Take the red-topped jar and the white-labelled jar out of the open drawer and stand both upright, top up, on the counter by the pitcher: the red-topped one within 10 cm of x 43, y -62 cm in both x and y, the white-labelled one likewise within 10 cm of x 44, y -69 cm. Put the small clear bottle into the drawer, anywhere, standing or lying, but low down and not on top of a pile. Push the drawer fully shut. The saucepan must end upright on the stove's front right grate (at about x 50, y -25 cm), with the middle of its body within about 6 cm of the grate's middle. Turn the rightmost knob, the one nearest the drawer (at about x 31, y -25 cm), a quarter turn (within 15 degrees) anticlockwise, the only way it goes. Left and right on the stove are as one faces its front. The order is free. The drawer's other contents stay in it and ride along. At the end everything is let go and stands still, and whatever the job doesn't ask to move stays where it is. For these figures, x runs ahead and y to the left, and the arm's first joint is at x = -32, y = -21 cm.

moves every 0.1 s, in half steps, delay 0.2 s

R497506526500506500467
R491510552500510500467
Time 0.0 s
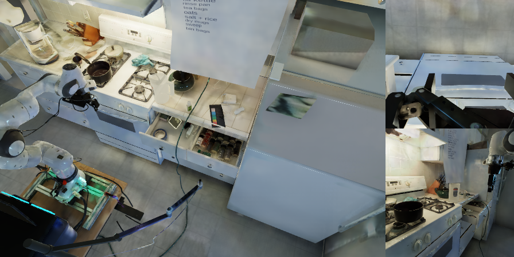C555 R337807500498600500406498534088e293723391

R488516579500516500469
R482518598499518502479
R480518610501520503488
R481518614501522503500
R481516614500522504500
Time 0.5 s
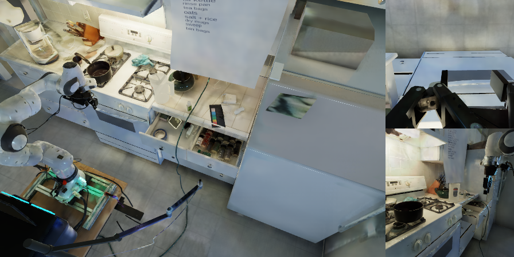C555 R336810508499600500408499540057e295721398

R481516613500522504500
R481514613500522504500
R481514614500522504500
R481516614500522504500
R481516614501522503500
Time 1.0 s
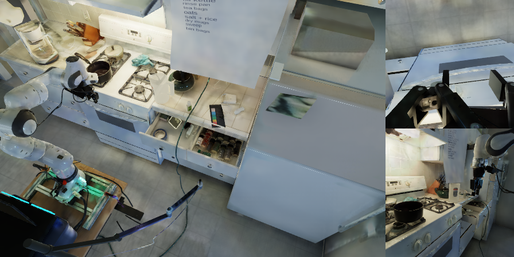C555 R333814526499600501414498551055e300719413

R483516613501522503500
R483516613499522502500
R486516612500522500500
R488516613500522500500
R490518614501520498500
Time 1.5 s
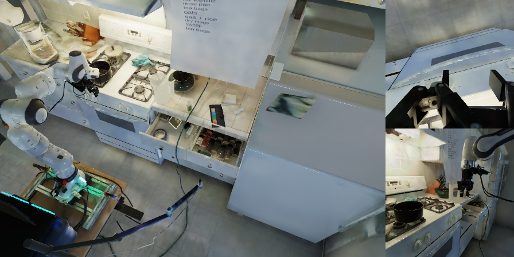C555 R329817543497600502421496562055e306720428

R490518614501520498500
R490518614501520498500
R489516615501522498500
R489516615501522498500
R490516614499522497500
